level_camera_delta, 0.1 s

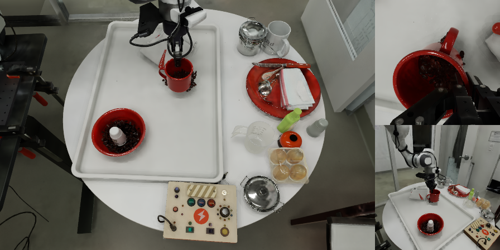R -36 635 556, 0 98 -18, -6 18 98, 7. Camera 741, -1 89 45, 100 1 0

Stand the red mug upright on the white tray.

R490502500500500499493
